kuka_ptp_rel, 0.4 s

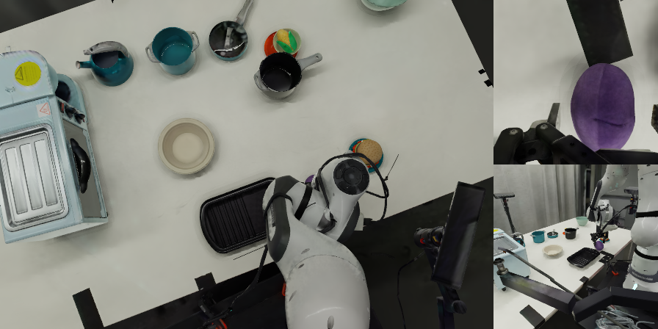R joints -13 15 -24 -143 16 155 -24, 361 -292 45, -1 2 -100, 45 89 1, 88. Camera 375 -92 1113, 12 -6 -99, -42 -91 0

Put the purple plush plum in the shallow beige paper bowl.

PTP_REL {A1 -0.34, A2 0.41, A3 0.39, A4 0.14, A5 0.58, A6 0.31, A7 -0.27}
